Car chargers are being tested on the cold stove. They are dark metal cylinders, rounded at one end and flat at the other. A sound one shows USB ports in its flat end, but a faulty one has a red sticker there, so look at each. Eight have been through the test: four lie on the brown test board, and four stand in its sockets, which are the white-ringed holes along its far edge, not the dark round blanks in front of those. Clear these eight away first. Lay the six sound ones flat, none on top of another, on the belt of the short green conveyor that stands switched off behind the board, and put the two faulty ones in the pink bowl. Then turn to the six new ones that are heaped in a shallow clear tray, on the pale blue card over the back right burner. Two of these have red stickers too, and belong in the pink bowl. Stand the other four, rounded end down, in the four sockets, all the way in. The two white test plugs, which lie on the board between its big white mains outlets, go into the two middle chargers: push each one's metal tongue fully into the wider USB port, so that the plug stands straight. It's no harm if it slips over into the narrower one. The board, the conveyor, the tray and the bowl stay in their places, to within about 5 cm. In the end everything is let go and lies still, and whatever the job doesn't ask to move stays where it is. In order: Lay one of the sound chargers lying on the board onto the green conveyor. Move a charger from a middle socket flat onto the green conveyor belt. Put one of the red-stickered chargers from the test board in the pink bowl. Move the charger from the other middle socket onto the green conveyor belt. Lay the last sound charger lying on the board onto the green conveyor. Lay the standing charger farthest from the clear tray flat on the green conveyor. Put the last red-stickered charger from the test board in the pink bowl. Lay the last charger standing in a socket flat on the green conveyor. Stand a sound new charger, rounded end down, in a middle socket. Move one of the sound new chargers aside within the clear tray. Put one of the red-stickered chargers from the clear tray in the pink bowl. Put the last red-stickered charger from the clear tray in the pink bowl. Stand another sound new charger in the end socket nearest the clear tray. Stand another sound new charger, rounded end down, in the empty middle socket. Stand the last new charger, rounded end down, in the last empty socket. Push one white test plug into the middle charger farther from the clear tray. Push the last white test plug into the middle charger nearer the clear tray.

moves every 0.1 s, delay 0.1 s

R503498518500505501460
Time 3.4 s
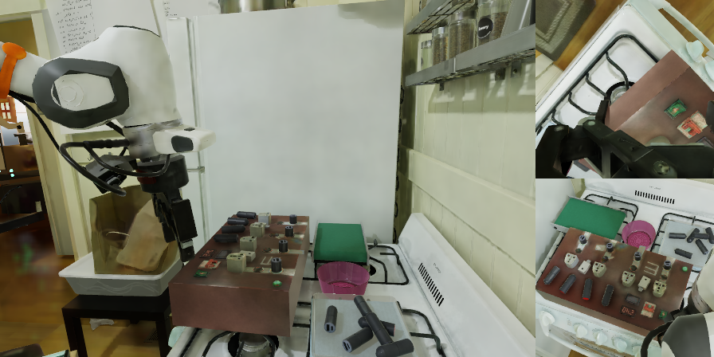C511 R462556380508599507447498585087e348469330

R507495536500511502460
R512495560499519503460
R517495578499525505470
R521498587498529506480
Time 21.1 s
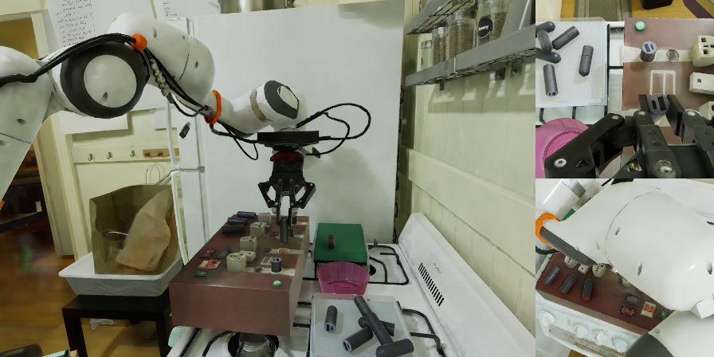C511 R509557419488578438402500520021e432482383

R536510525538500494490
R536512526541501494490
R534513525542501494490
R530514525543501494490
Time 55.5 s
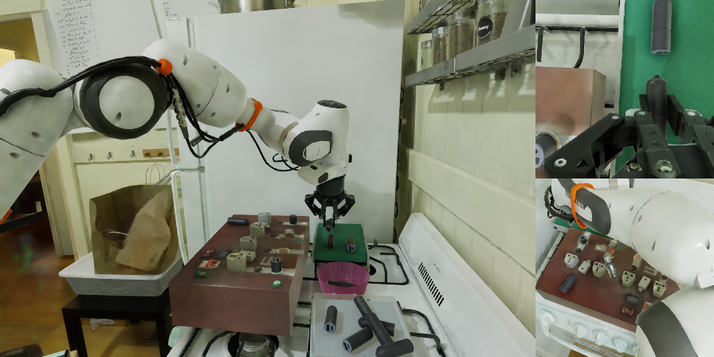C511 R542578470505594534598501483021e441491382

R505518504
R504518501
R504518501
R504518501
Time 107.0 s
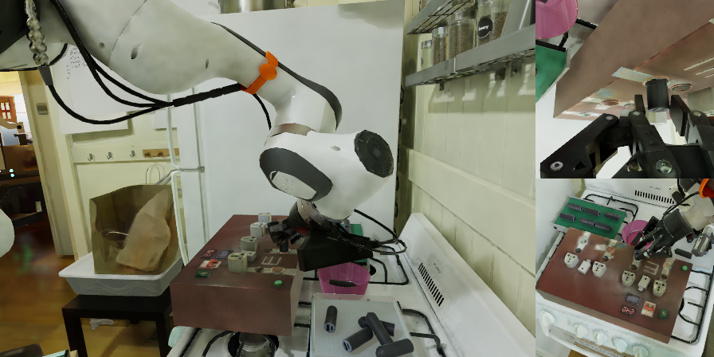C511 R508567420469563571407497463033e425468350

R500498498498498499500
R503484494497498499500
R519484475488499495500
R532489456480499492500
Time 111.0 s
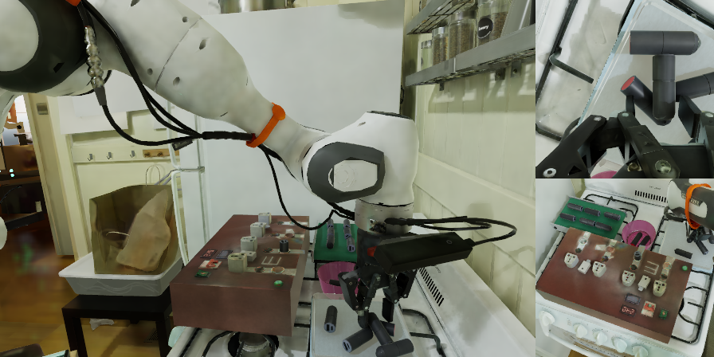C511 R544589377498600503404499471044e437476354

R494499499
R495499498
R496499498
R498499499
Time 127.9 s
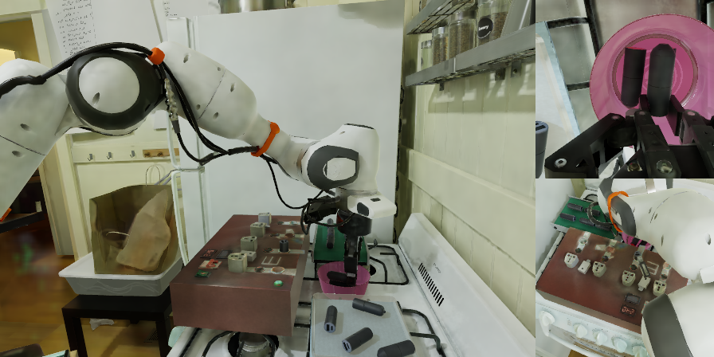C511 R546595422497600501535500594020e442490379

hold
hold
hold
hold
R499499499500500500514
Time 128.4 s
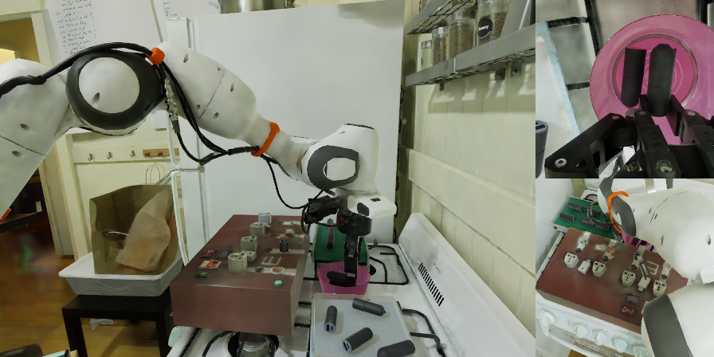C511 R546595422497600501534500594020e442490379

R499499499500500500510
R499499499500500500510
hold
R499482497
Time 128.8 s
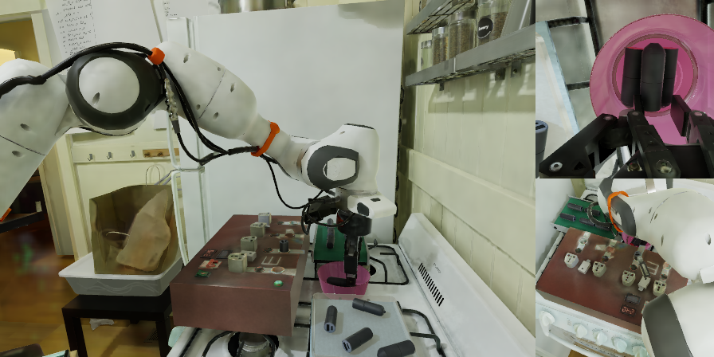C511 R546595422497600501534500594030e442490379

R499465496499499500500
R500458472496492499500
R498458448492485498500
R497467426488480498500
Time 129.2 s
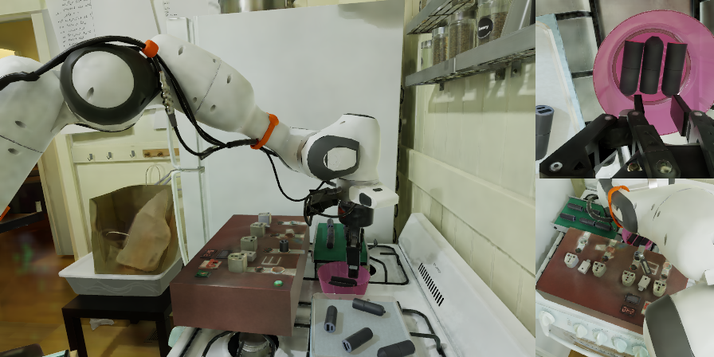C511 R548588420499600501530499595030e441487378

R493477415486476499500
R489485413484474500500
R488488415484473500500
R489490417484473500500
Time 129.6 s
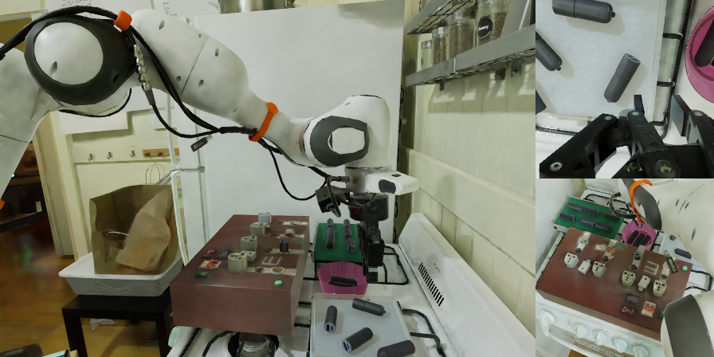C511 R550581397502599490508510599030e437481372

R491490419485473500500
R493493424486476500500
R493495429488478500500
R493497452491485500500
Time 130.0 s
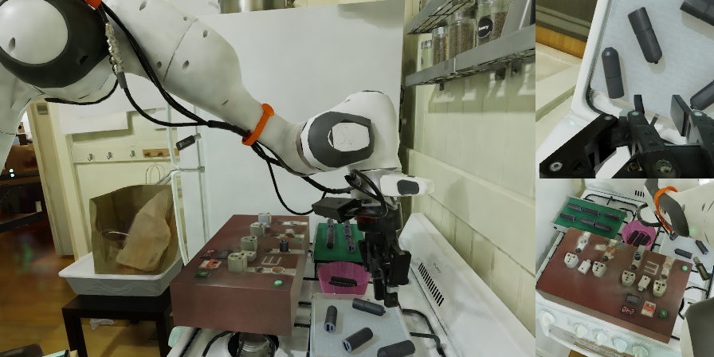C511 R549579374505597477483524596030e434476366

R493497473494491499500
R494497490496495499500
R496496497497496498500
R497496498498497498500
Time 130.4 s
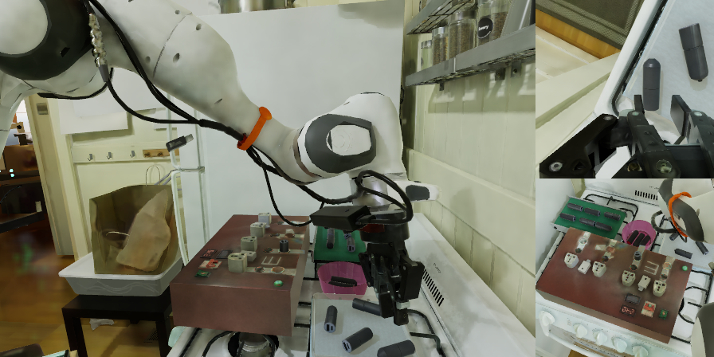C511 R548579365506596473475527593030e432475364

R497496498498498498500
R496496498
R497497499
R498498499
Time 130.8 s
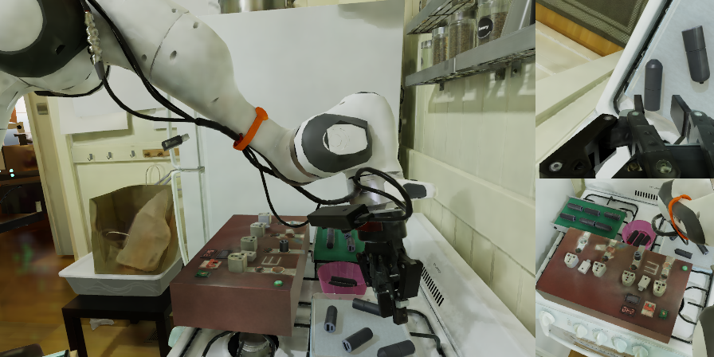C511 R547579365507596472473529592030e431474364

hold
hold
hold
R502501500
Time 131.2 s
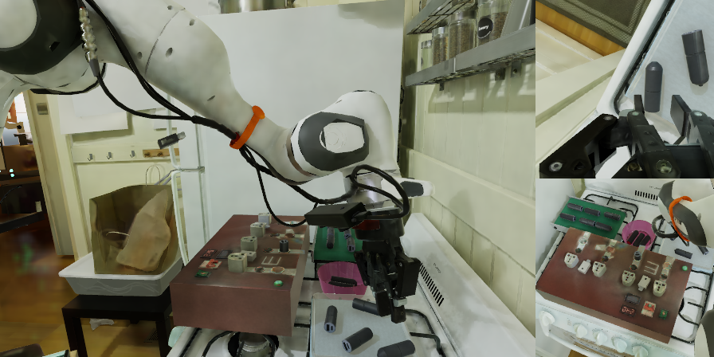C511 R547578364508596472472529592030e430473363

R502501500
R502501500
R502501500
R502501500
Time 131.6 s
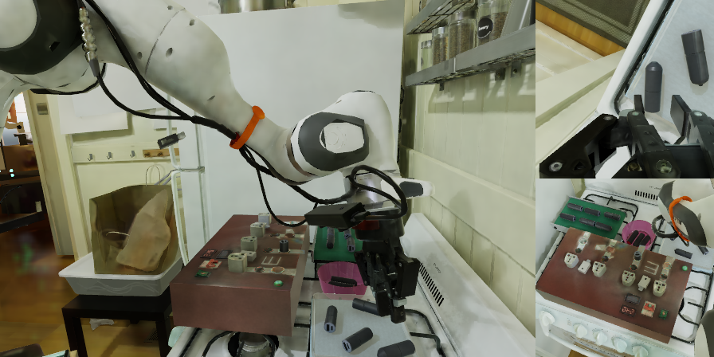C511 R547578364508596472473529592030e430473363

R502501500
R504514496
R506528493500499500500
R505535492
R504537491
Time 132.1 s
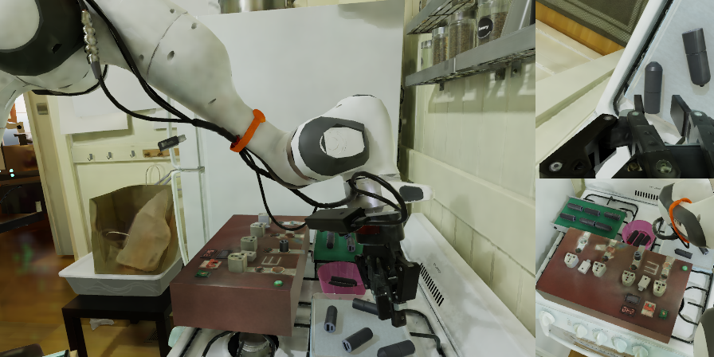C511 R547581364508596472473529592030e431474364

R503530494
R502522496
R502513498
R502506498
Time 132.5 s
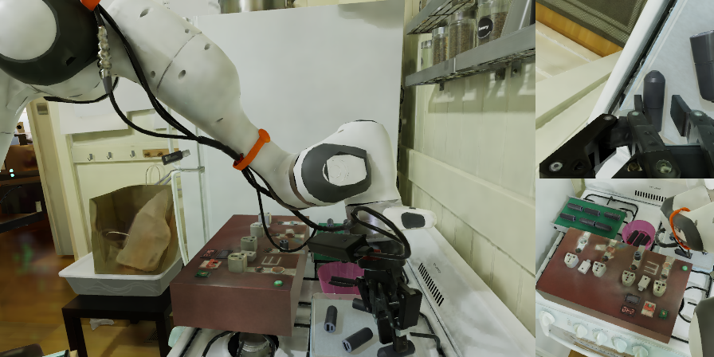C511 R547590363508596472472529592030e434476364

R502503498
R501502498
R501502497
R501502497
R501502498
R501502498
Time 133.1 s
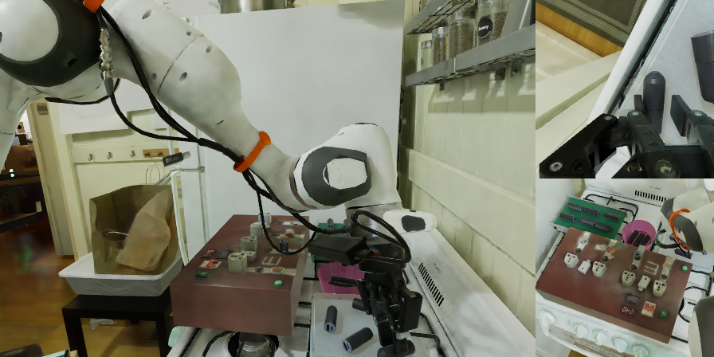C511 R547591362508596472473529592030e435477365

R501502499
hold
hold
hold
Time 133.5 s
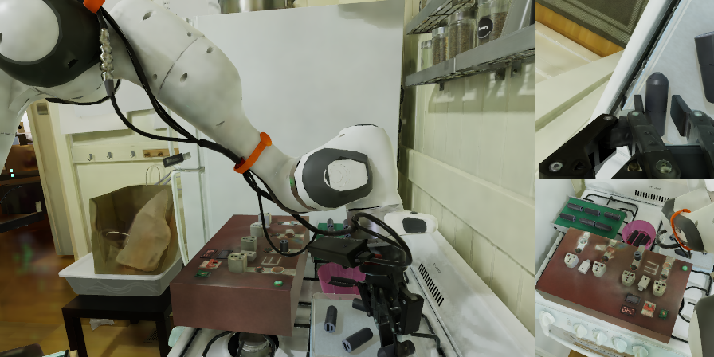C511 R548591362508596472473529592030e435477364

hold
hold
R500499501500500500470
R500499501500500500470
R500499501500500500473
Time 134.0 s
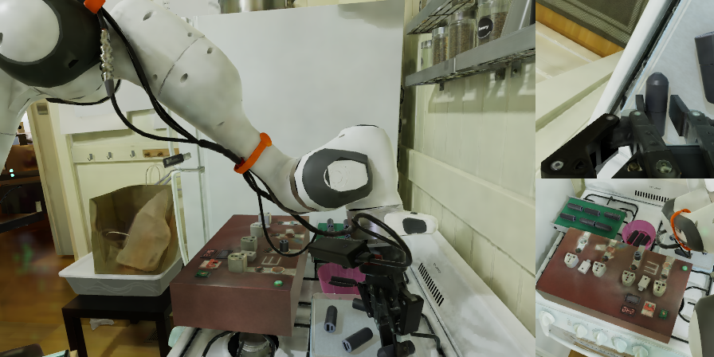C511 R548591362508596472473529592024e435477364

R500499501500500500480
R500495501500500500480
R500491501500500500480
R500484501
R499478501
R498470501
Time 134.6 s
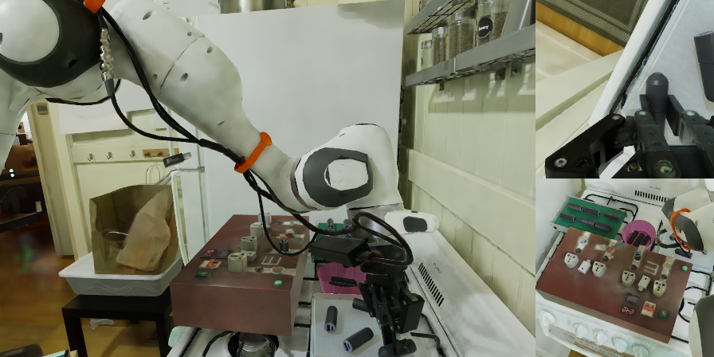C511 R548590362509596472473529592020e435477364

R496465500
R494471499
R493479499499499503490
R492487499499499504490
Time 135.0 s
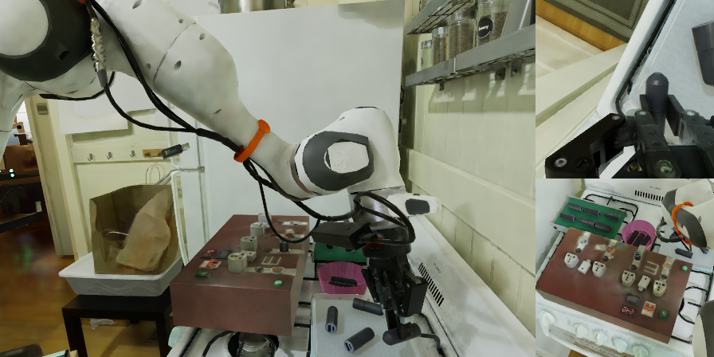C511 R550584362511596473474529592020e433475364

R492492499499499504490
R493494499499499504490
R493494499499499503490
R495494500
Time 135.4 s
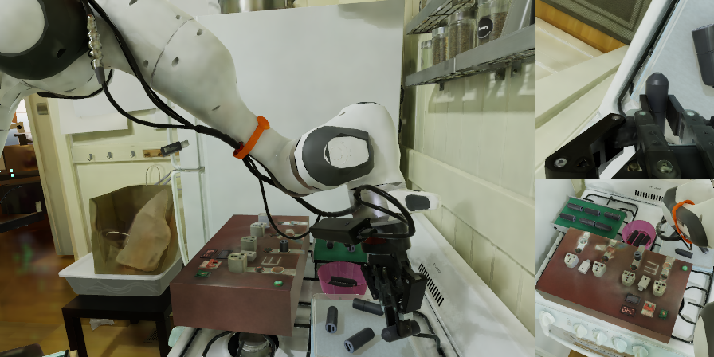C511 R549582362509596472474529592020e433475363

R496495501
R497496501
R498498500
hold
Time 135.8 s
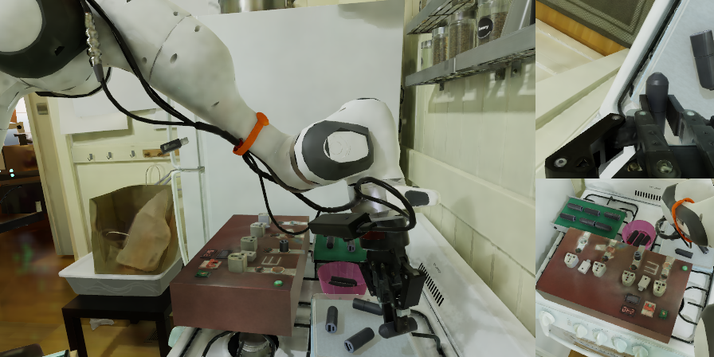C511 R548581362508596472473529592020e432474363

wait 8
R498500516502504499490
R496497532504509499490
R493497555508516498490
R492496572510521497490
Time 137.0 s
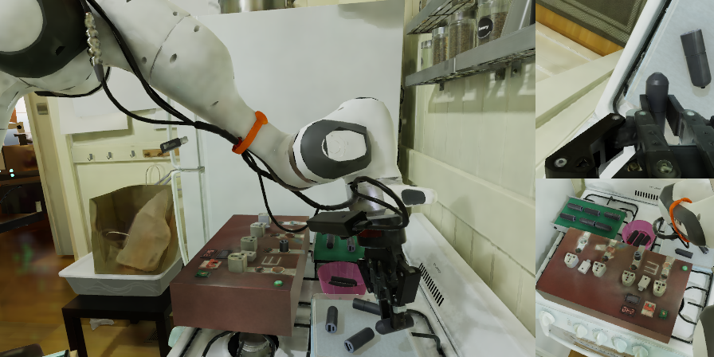C511 R547581366508596473476528593020e432474364

R493495580512525497490
R494496580512528498490
R495499578512529499490
R498502576512530499490
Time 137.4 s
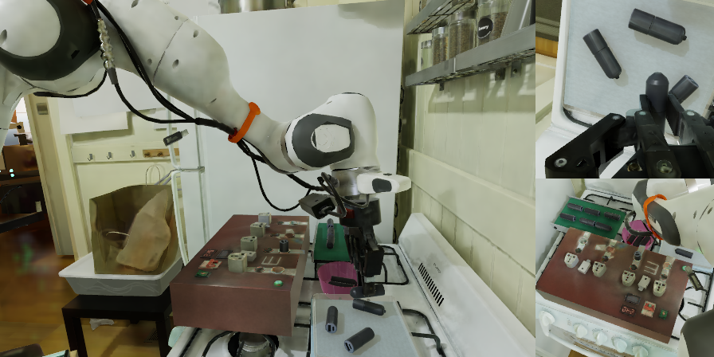C511 R543579389506598484497517599020e430474368

R499506577511530500490
R500509579511529501490
R501518570509525502490
R503527560507521502490
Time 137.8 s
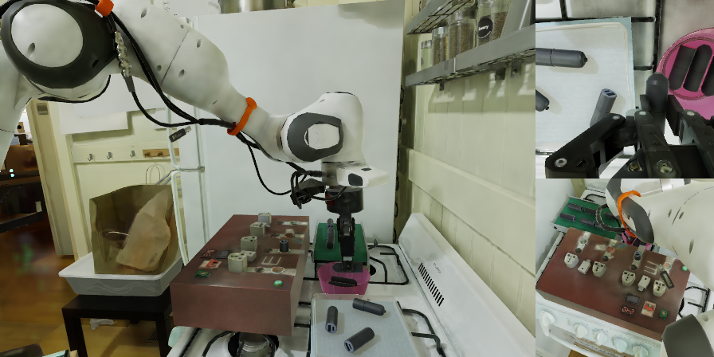C511 R540579411503600495524504597020e431477373

R506531538504515502490
R509531522502510501490
R511522511502507500490
R512513508502505499490
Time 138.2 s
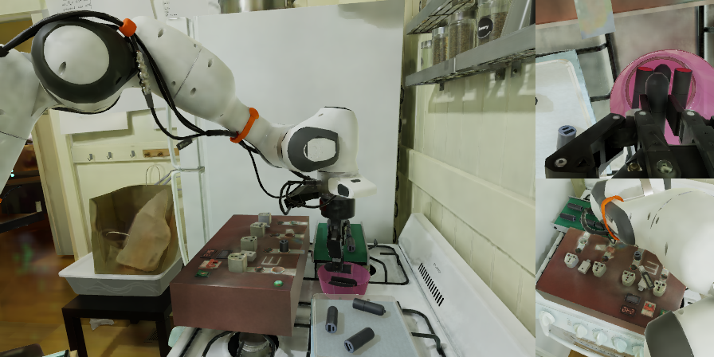C511 R538587422500600498535502594020e434481377

R512506508502504498490
R512503507502504498490
R512503507502504498490
R511504507502504498490
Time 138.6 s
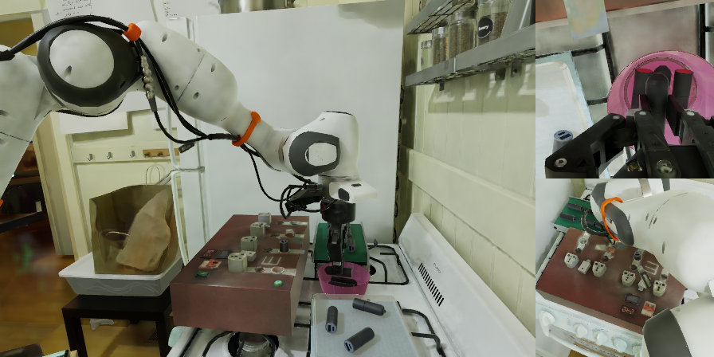C511 R539588422500600498536502593020e435482378

R510504506501503498490
R507504504
R504503502
R502501501
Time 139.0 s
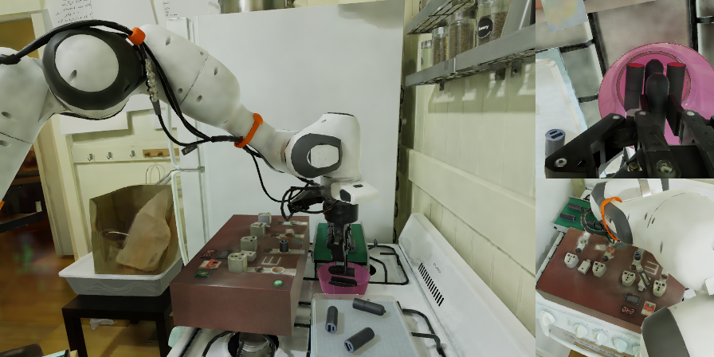C511 R541589423501600499538501592020e436483379

hold
hold
R498499500
R498499499
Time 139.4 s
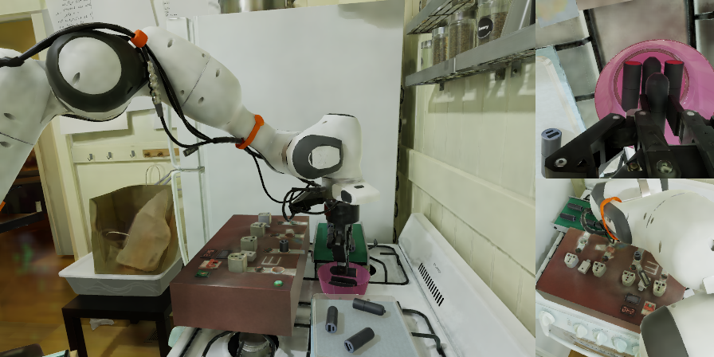C511 R542589424502600499539500592020e436484379

R498499499
R498499499
R498499499
R498499499
R498499499
R498499499500500501514
R498499499500500501511
R498499499500500501511
R498499499
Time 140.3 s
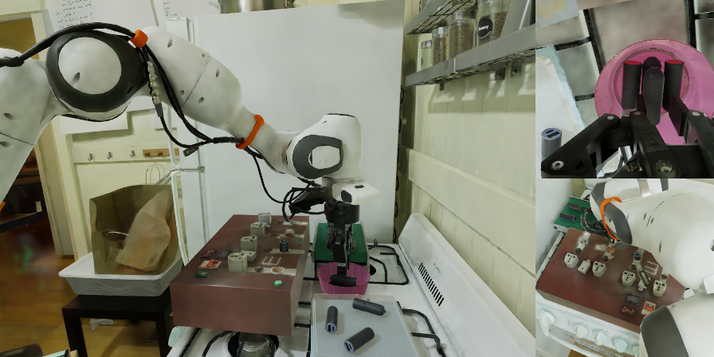C511 R542589424502600499539500592029e436484379

R498481500501499500500
R498464500
R497446496503489496500
R495435491506480492500
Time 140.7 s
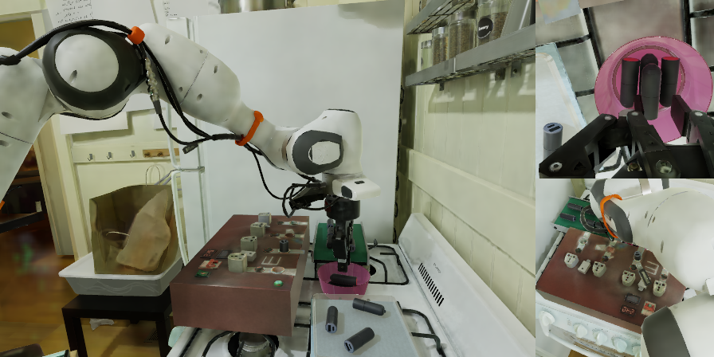C511 R543585424503600500538499592031e435482378

R492438481506471488500
R487446473507467484500
R485458466506465481500
R481467463505464480500
